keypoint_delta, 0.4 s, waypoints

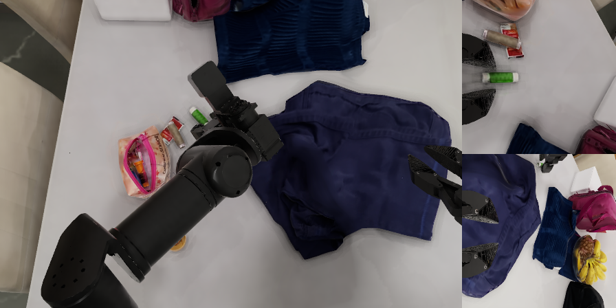R 322 789 263, -38 58 72, 89 1 46, 29. L -51 935 384, -36 83 43, 77 0 64, 30. Camera 958, 0 95 32, 100 0 0

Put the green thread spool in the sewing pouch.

R500500500496500498504500502 L499510499497501496503500502
